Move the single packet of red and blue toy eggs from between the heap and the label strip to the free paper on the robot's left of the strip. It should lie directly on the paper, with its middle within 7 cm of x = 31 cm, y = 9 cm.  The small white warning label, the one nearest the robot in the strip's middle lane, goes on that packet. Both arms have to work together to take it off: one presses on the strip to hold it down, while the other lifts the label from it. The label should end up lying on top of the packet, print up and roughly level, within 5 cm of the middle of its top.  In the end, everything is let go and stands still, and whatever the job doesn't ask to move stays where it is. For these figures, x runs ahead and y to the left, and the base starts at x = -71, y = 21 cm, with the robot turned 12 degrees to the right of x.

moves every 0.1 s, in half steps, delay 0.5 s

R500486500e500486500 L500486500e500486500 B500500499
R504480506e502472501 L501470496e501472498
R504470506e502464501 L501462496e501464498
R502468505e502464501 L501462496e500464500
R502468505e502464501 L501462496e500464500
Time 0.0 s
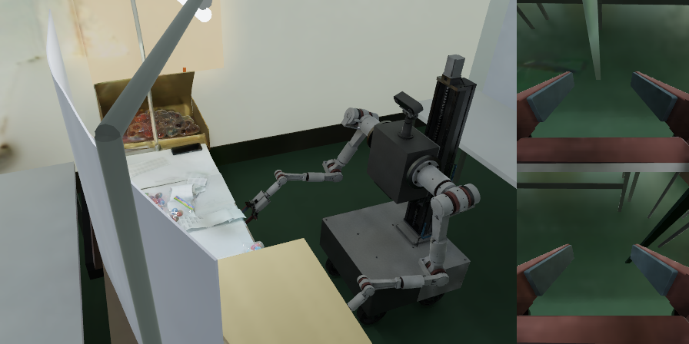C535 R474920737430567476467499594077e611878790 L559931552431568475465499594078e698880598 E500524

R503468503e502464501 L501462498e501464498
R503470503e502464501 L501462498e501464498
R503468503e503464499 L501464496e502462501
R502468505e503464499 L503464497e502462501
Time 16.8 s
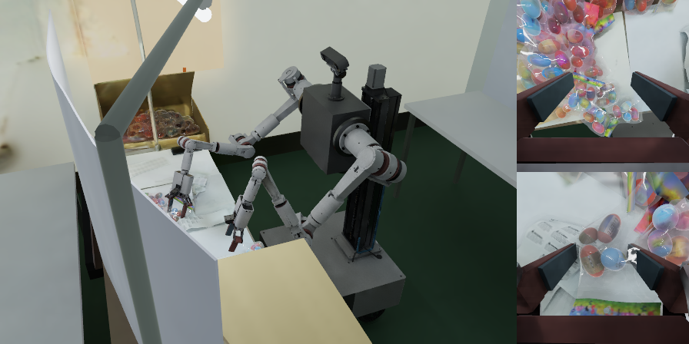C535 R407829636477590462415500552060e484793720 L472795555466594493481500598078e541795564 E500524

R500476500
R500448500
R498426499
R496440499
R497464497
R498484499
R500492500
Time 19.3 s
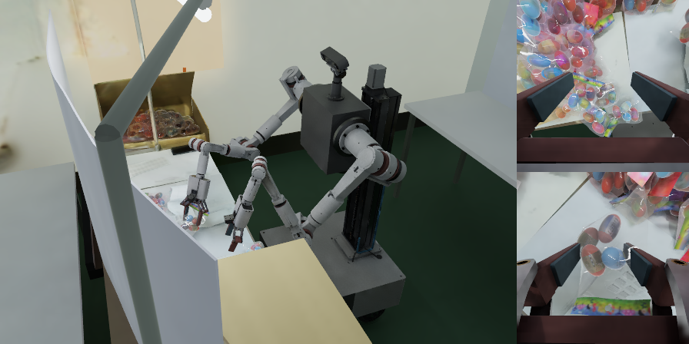C535 R433816605479590461412500547059e491786701 L472795556466594493481500598078e541795565 E500524

R508548496e495508513
R503536499e488504515
R496524505
R499514502
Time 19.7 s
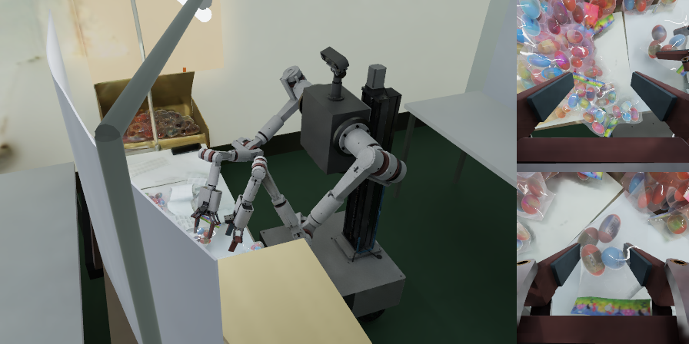C535 R445820589480589459410500544059e495784695 L472795555466594493481500598078e541795564 E500524

R500506500
hold
Re485494505
Re485494505
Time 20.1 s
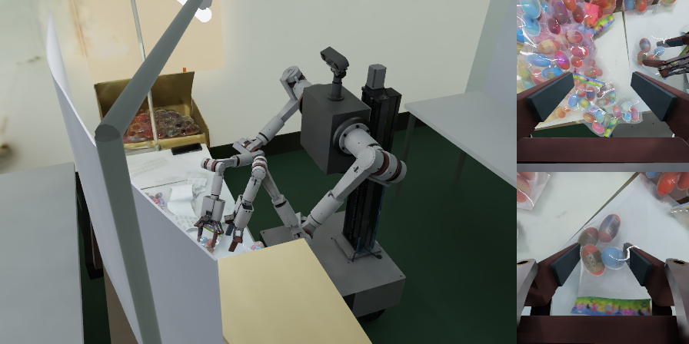C535 R445828589480589460410500544059e496786696 L472795555466594493481500598078e541795564 E500524

hold
hold
hold
hold
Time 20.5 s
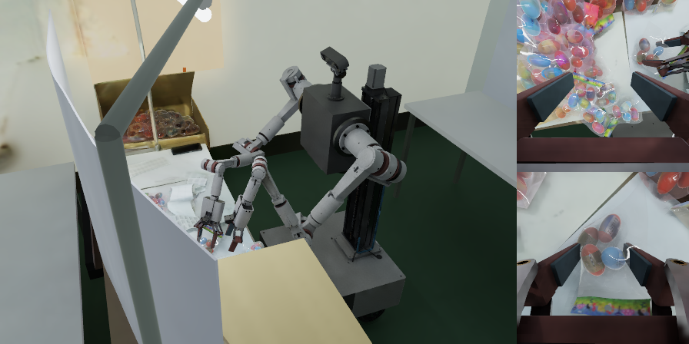C535 R445829589480589460410500544059e495786697 L472795555466594493481500598078e541795564 E500524

hold
hold
hold
R500498500500498500520
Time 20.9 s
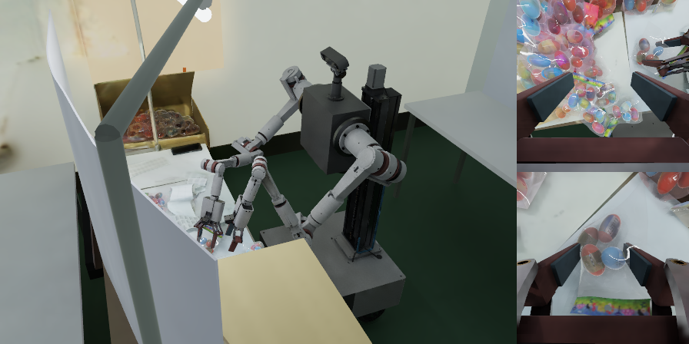C535 R445829589480589460410500544059e494786697 L472795555466594493481500598078e541795564 E500524

R500500500500498500520
R500498500500500500516
R500494500502500501505
R503468503 L497500508
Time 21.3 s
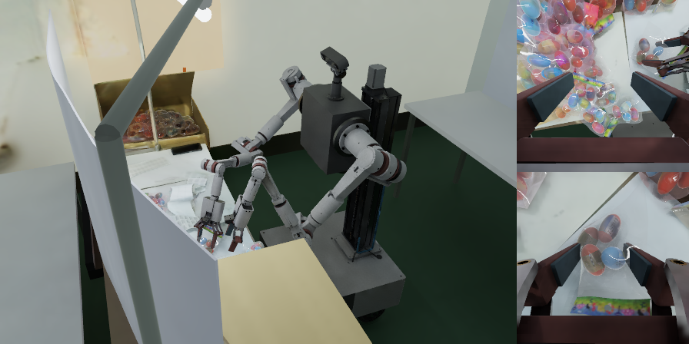C535 R445829589480589460410500544059e494786697 L472795555466594493481500598078e541795564 E500524

R504442508e475482504 L493500514e498496493
R505422510e471476504 L477500545501498496465e484486509
R502414518 L464498570500496494465
R507438534496500501500 L454496592502496494474
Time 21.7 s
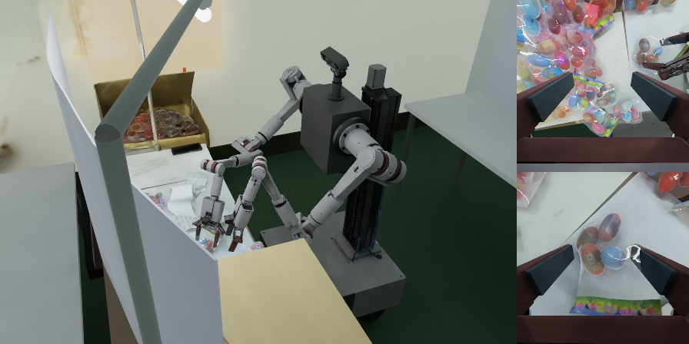C535 R445829589480590460410500544077e493785698 L472795555466594493481500598078e541795565 E500524

R507464551495500502500 L451498601502496494492
R512490585494500504460 L449498605503496492500e464462536
R517496606490500505460 L449498605503496492500e461456526
R517506617490502503460 L450496597500496494500
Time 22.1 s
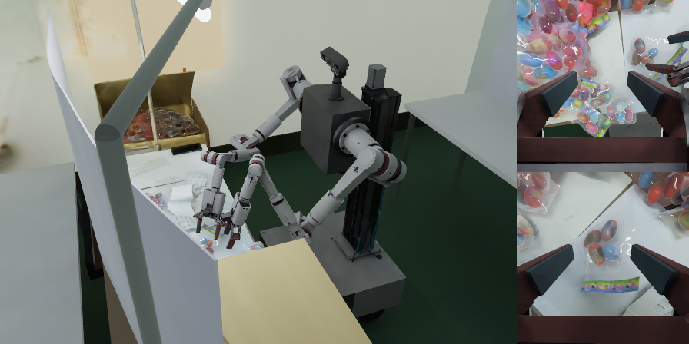C535 R447813593480590460410499543077e490784700 L467796567469595493478500598047e537792569 E500524

R517504619492502504460 L451496601500496494500
R517514612492502505466 L450500603501496492500e463446538
R515526605492500505479 L449502605503496492500e462438529
R512552574e534548593 L450522599500494494500
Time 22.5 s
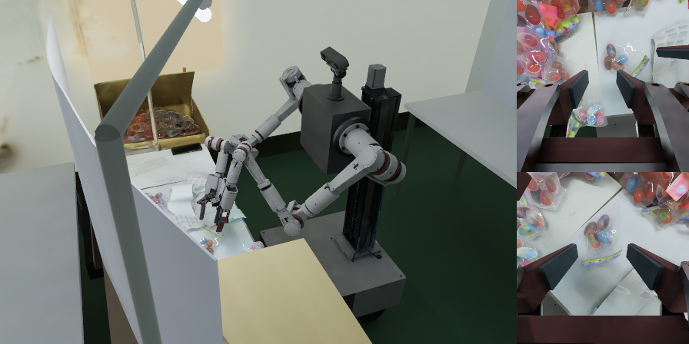C535 R450810611478587455410499543042e490793712 L456796588475597494474499597042e530785579 E500524

R505572546497502501500 L451544601500494494500
R505574523 L455566594501496492500e469442493
R505568510 L458574583500496494500e466432488
R503548503 L471576551
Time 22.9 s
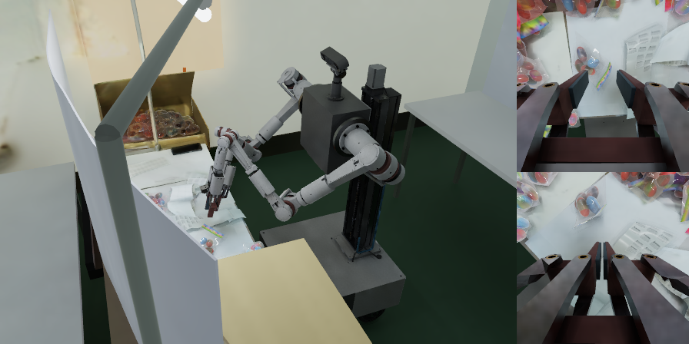C535 R454813631475583451410499544000e495805729 L446797607479598494470500595042e523775586 E500524

R501530503 L484574526
R500516500 L495560513e499496497
R502512501 L499542502e499498491
R502508501 L499520496
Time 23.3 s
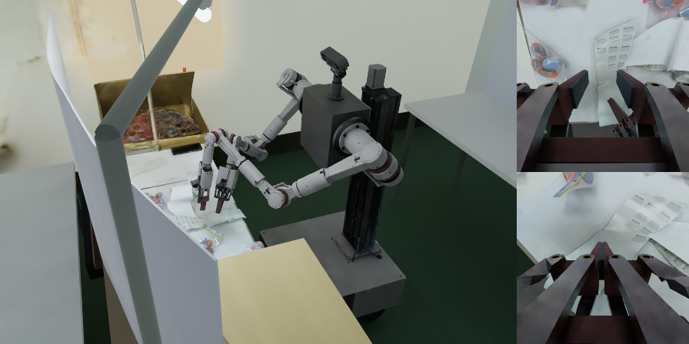C535 R455826636474582449411500545000e501812742 L436810630484599496467499594042e518766589 E500524

L503506499
hold
hold
hold
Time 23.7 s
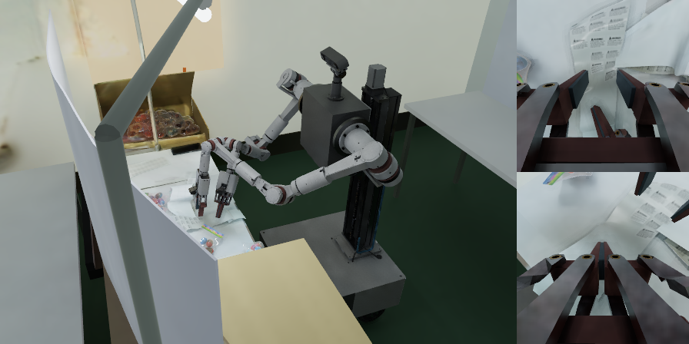C535 R454830636474582448411500545000e504813744 L434822633484599495467500594042e516763588 E500524

hold
L499506497501498498500
L498510495
L497524490
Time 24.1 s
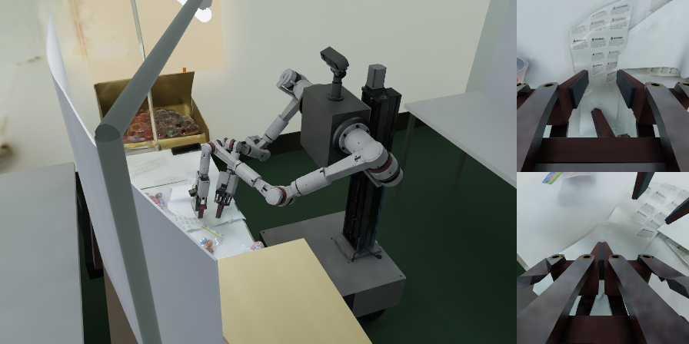C535 R454830636474581448411500545000e504813744 L434823633484599495467500594042e516763588 E500524

R501504503 L497538486501498498500
R501504503 L498540487
L498534493498498499500
L499524497
L499516497
L499508497
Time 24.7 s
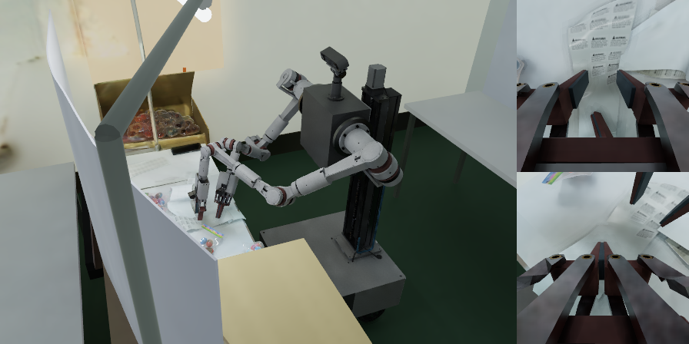C535 R454830636474581448411500545000e504813744 L433828631485599495465500594042e516764587 E500524

L500504500
hold
hold
hold
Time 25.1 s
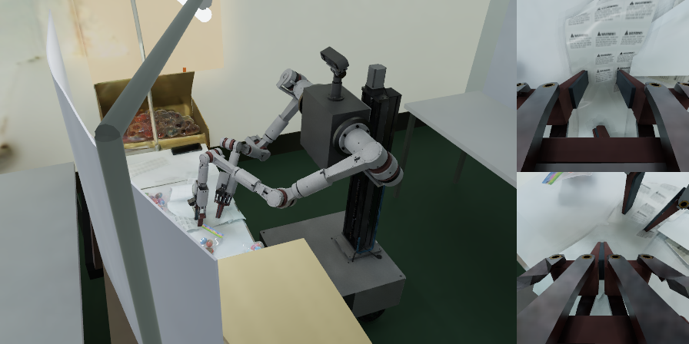C535 R454830636474581448411500545000e504813744 L433833630486599494465501594042e517765587 E500524

hold
L500502500502500501476
L500502500500500500476
L503502499500500500482
L503502499501500498493
L503502499501498498493
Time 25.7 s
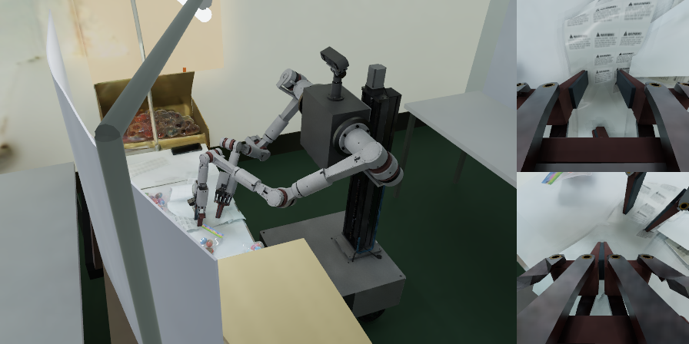C535 R454830636474581448411500545000e504813744 L433833630485599494465501594042e517765588 E500524

L502502501500498500493
L502498501
L503494499
L501476498
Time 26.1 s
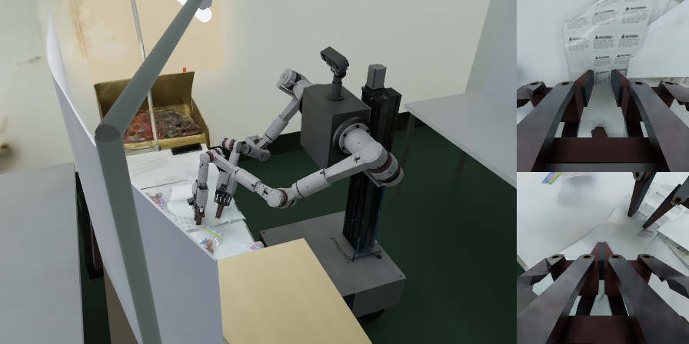C535 R454830636474581448411500545000e504813744 L432832630485599494465500594025e517765587 E500524

L500460500
L497462501
L500472500
L500486500
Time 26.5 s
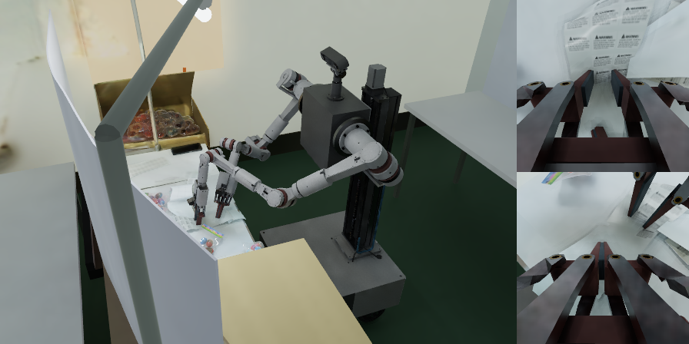C535 R454830636474581448411500545000e504813744 L433832630485599494464500593025e517765587 E500524

L498496499
hold
hold
hold
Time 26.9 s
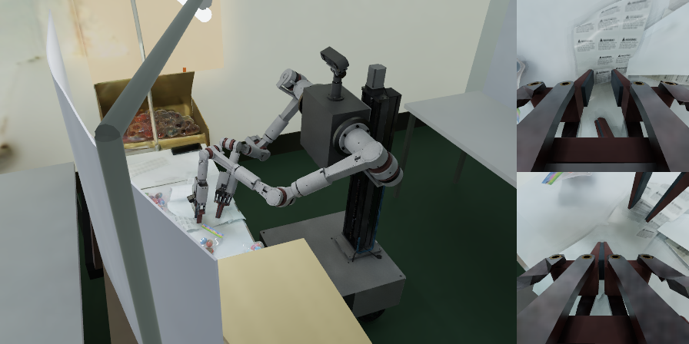C535 R454830636474581448411500545000e504813744 L433827629486599494464500593025e516763587 E500524

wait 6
L500490500
R502502501 L500482500
R502488501 L502456494
R501476503 L505432485
R504460508 L512436455501500498490
R508448513 L519450428502500494490e496490428
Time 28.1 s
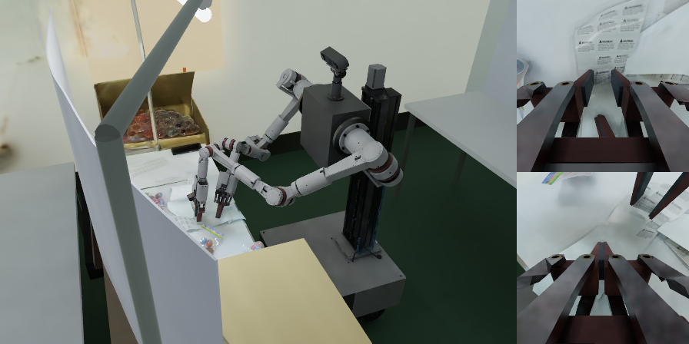C535 R454830636474581448411500545000e504813744 L433826629486599494464500593025e516762586 E500524

R512442521 L526474409502500494490e506504413
R513442528 L527488399501500496490
R513446530 L531500396502500494490
R513446528 L530500398502500494490
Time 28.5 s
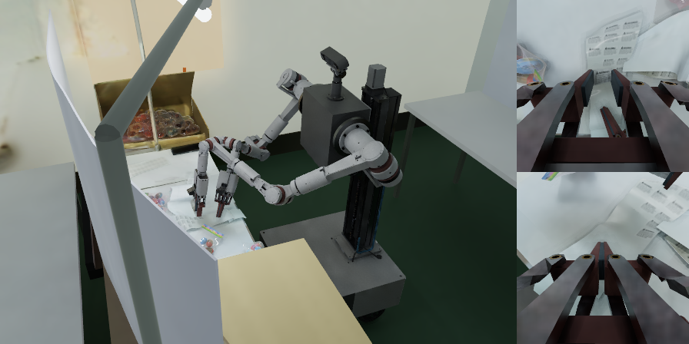C535 R455826639474583450411499545000e502812743 L436813624488599495464500593025e515760580 E500524

R510458520 L529506408501500496490
R505470515 L527512418501500496490
R503486510 L518530445
R501494503 L509546469
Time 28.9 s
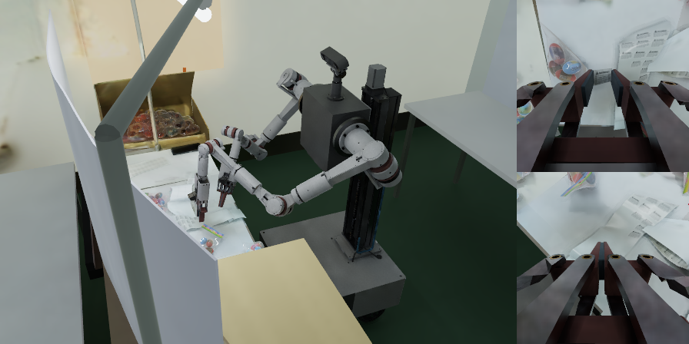C535 R458816644475583450411500545000e499811742 L441810606491600496465500593025e517762566 E500524

L506548489
L503544497
L500528500
L500516500
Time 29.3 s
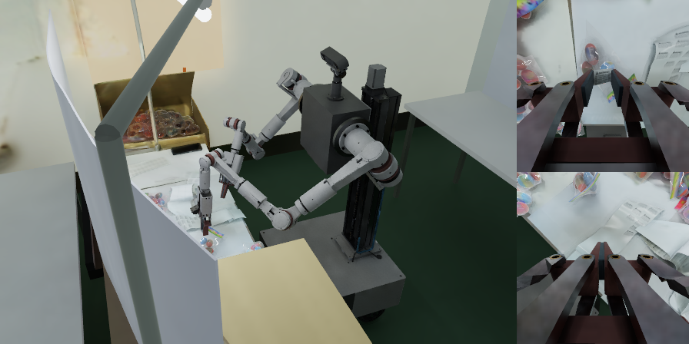C535 R460810647474583450411500545000e497809741 L446815588494600497464501593025e522767554 E500524

L500508500
hold
hold
hold
